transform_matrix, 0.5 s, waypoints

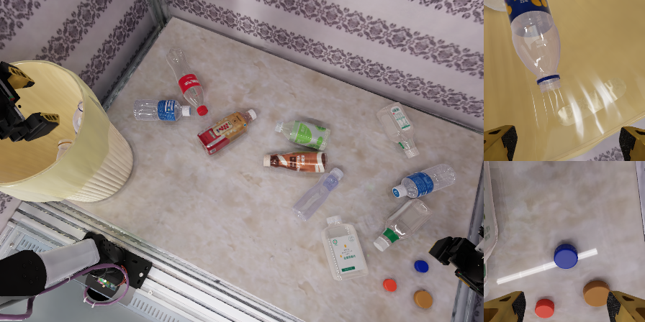R 329 -442 95, 3 -1 -100, -34 -94 0, 57. L 250 472 303, 58 4 -81, 47 80 37, 71. Camera 161 6 773, 28 13 -95, 41 -91 0
right matrix: 0.940 -0.339 0.033 0.329 -0.339 -0.941 -0.011 -0.442 0.035 -0.001 -0.999 0.095; gripper: 0.057
left matrix: -0.666 0.470 0.579 0.250 0.597 0.801 0.037 0.472 -0.447 0.370 -0.815 0.303; gripper: 0.071

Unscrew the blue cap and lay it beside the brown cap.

right matrix: 0.944 -0.330 0.000 0.316 -0.330 -0.944 0.003 -0.437 -0.001 -0.003 -1.000 0.120; gripper: 0.058
left matrix: -0.431 0.724 0.538 0.240 0.902 0.351 0.251 0.426 -0.007 0.594 -0.805 0.361; gripper: 0.072
